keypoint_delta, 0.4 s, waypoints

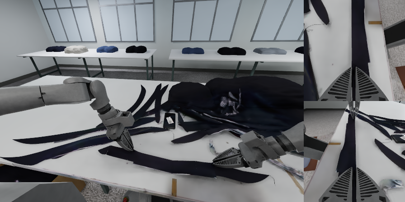R 286 542 334, -73 67 13, 18 -1 98, 8. L -118 520 403, 34 94 -6, -18 0 -98, 7. Base. Camera 593, -1 52 85, 100 2 0

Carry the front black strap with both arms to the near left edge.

R349507489502500500498501485 L346499485501501509498500495 B500500500
